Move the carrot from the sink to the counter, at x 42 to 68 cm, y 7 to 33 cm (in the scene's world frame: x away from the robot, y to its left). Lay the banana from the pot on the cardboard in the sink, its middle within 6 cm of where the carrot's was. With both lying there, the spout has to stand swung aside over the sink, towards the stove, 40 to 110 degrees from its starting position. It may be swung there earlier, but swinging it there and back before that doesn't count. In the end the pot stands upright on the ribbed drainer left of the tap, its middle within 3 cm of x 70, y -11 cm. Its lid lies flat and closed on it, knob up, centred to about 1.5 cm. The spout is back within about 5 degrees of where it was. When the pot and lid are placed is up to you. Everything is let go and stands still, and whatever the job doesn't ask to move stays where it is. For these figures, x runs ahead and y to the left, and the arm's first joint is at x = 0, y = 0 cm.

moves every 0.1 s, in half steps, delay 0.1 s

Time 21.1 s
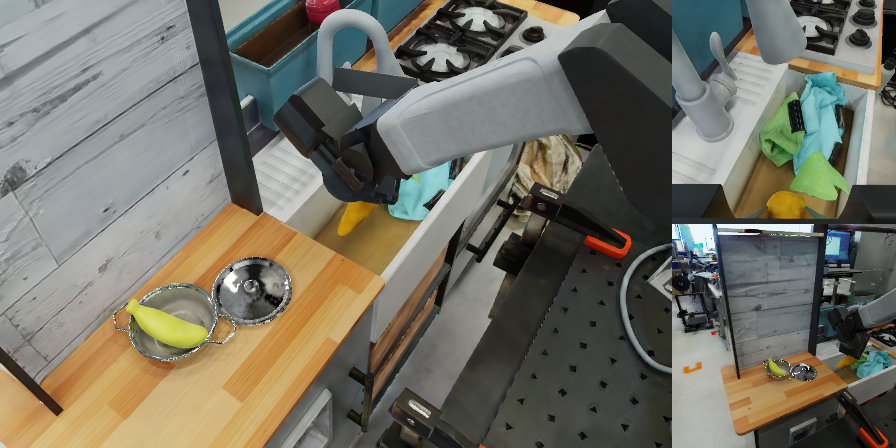C552 R513640379521559578597499474028

R505510496
R506514497
R506512497
R504512497
R504512497
R503510499
R503510499
R503508499
R501508498
R479488479501492503500
R458468460503484506500
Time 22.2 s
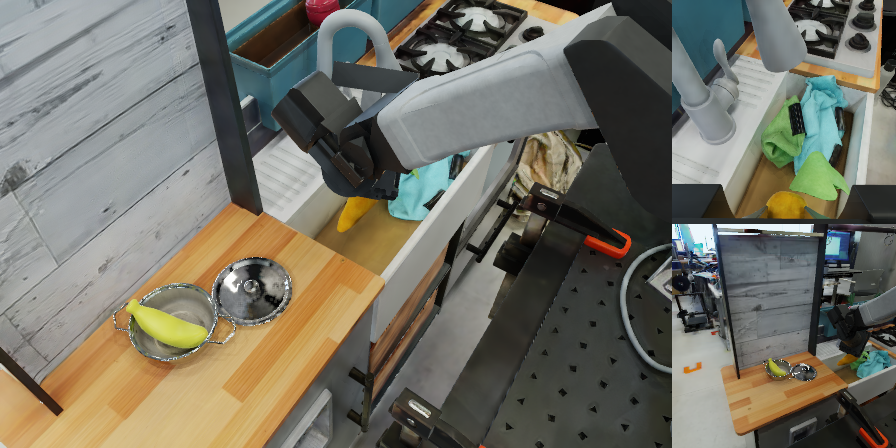C552 R513639379521559578597499475028

R442456444503476511500
R408426444509470521500
R384402453515466531500
R393402479516474532500
R401414476513476530500
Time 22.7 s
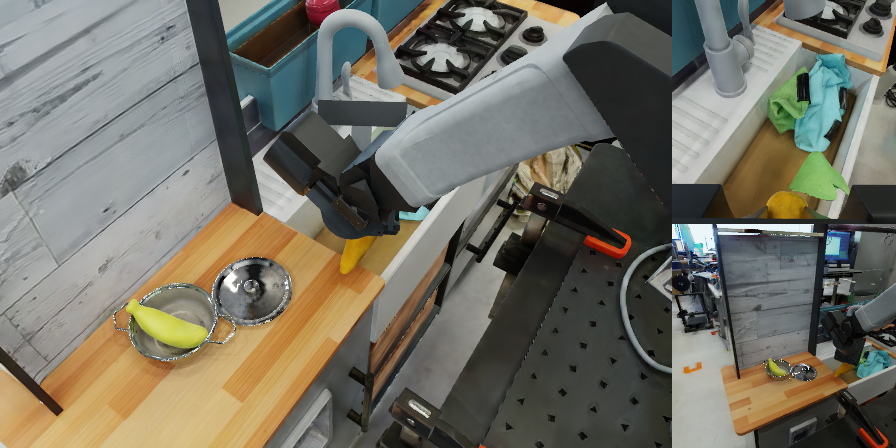C552 R509640365513562577599494489028

R408432467510476526500
R414444449506472522500
R421448453507476520500
R411442450506474522500
R408436451507476525500
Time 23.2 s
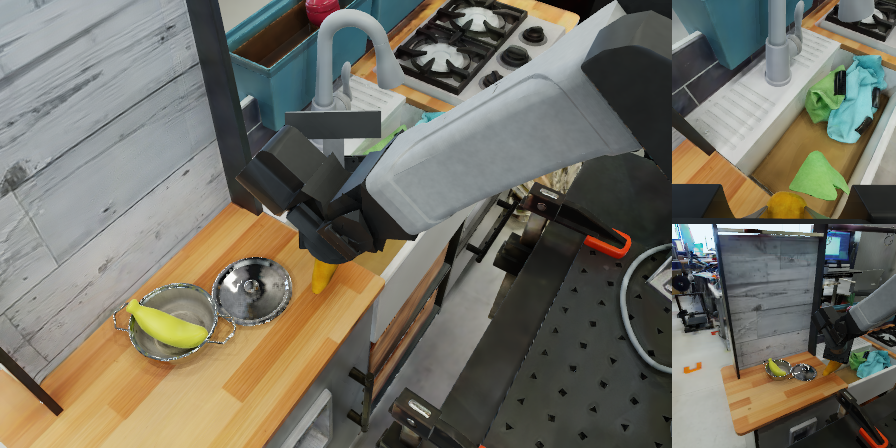C552 R499636355498561579600499503028

R404430446507474525500
R414432457507478525500
R412434453505476524500
R414436449505476524500
R410438443505474524500
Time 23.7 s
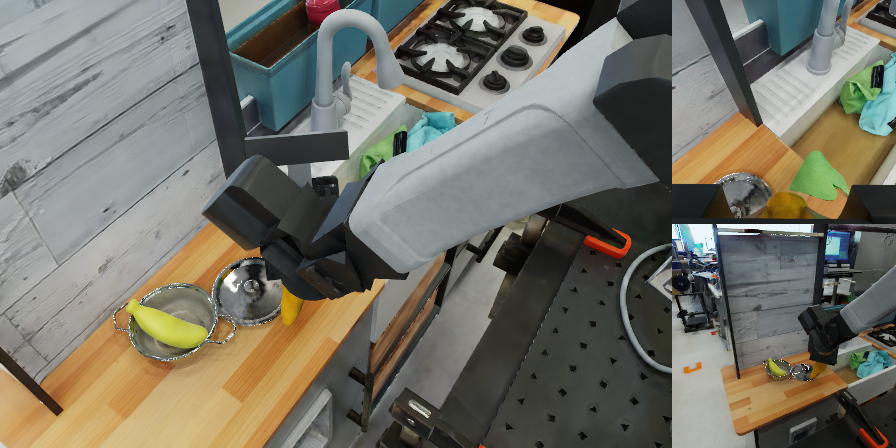C552 R489633345485561578599503516028

R420440451503476523500
R416438446503474523500
R412434444503474523500
R409430437505472524500
R417432447503476523500
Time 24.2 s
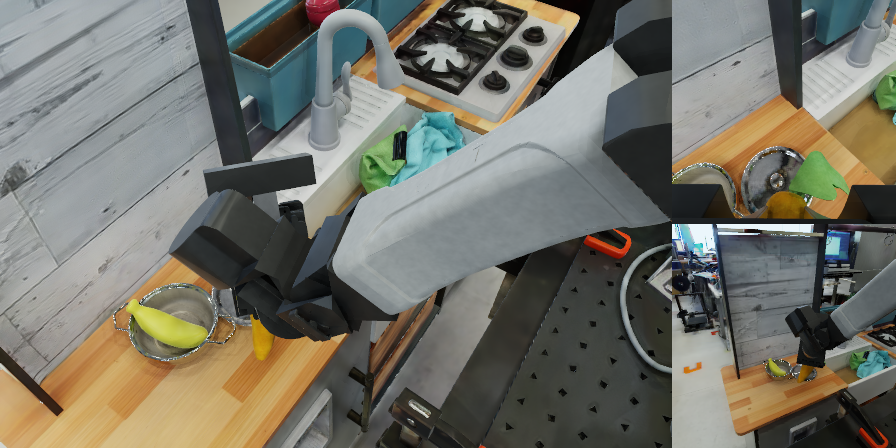C552 R480632334473561574595506530028

R413434442502476524500
R410438440502474524500
R404440435502472524500
R412440448502478524500
R408446444501478523500
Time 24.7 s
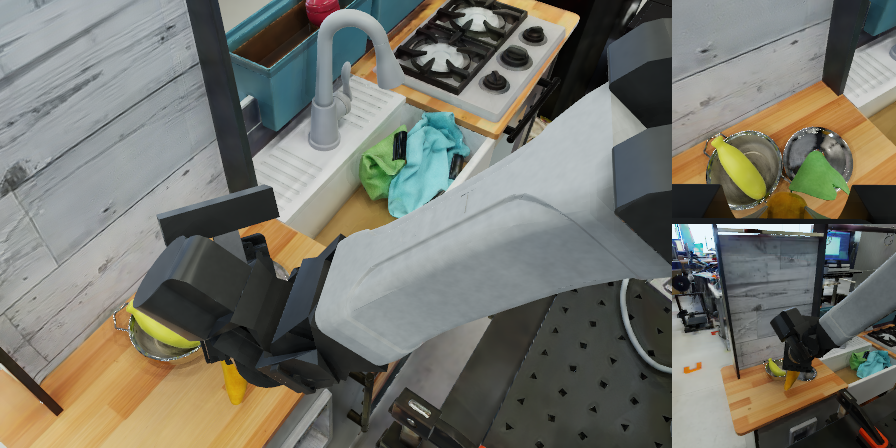C552 R471631322461561569590508544028

R406456443502476522500
R402470434501474519500
R422486443500478516500
R427512438499474511500
R431534439498468508500
